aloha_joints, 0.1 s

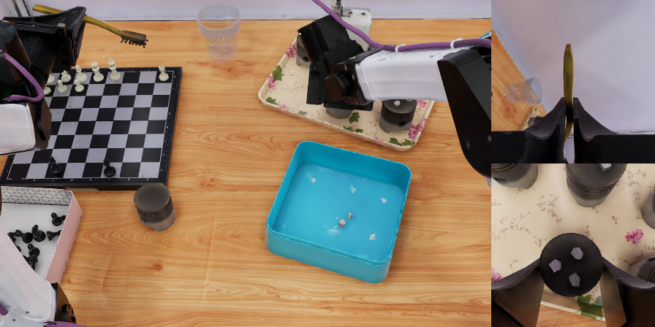R joints 33 125 86 -8 32 28, 489 -81 41, 77 -13 -62, -15 -99 2, 56. L joints 13 90 42 48 12 -81, 464 339 231, 100 2 0, 1 -16 99, 7. Camera -245 9 765, 62 8 -78, 6 -100 -5
[0.229, 1.565, 0.725, 0.843, 0.210, -1.407, 0.08, 0.573, 2.176, 1.504, -0.146, 0.550, 0.492, 0.65]

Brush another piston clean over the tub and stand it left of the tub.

[0.229, 1.565, 0.725, 0.843, 0.210, -1.407, 0.00, 0.579, 2.104, 1.549, -0.254, 0.550, 0.474, 0.47]
